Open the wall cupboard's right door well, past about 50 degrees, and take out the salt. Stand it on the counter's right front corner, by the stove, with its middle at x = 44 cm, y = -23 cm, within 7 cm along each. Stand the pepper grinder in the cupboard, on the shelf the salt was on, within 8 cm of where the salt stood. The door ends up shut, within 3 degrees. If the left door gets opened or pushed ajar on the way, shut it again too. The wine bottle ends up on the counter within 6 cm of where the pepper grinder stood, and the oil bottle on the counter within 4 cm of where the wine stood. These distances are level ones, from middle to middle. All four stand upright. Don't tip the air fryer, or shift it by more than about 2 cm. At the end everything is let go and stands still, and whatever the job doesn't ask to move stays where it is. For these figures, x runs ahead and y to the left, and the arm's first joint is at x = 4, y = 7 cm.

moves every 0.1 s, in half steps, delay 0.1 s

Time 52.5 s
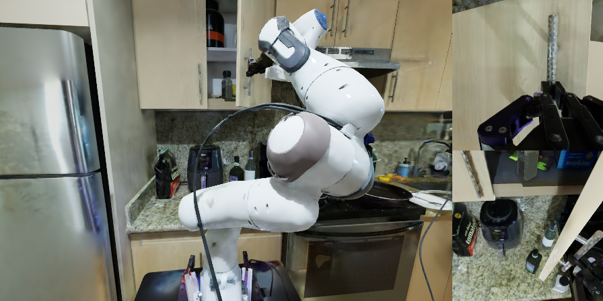C510 R525448472453526584413500451013e543515330

R449500548500514500490
R453500549500514500490
R458500549500514500490
R460500551500514500490
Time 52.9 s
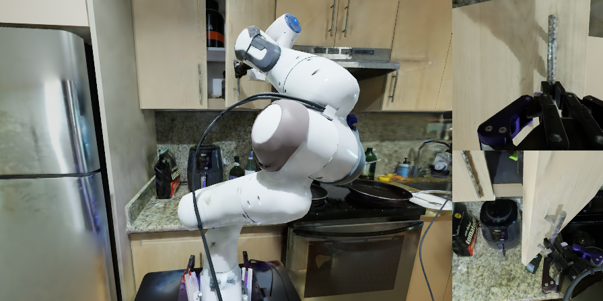C510 R513448480461526588409500459013e537508331

R459500553500514500490
R463500554502514499490
R466500555500514500490
R468500557500514500490
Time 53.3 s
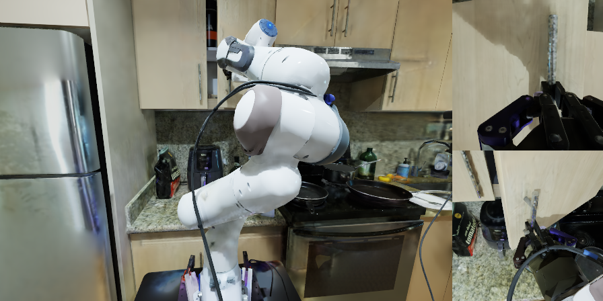C510 R503448491468526591405500467013e529500335

R469500559500514500490
R473500560500514500490
R475500559500514500490
R478500560500514500490
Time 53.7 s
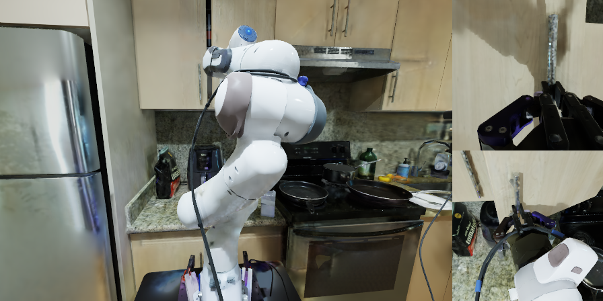C510 R495448503477526594403500476013e520493342

R479500564500514500490
R481500566498514501490
R485500565498514499490
R488500562499514498490
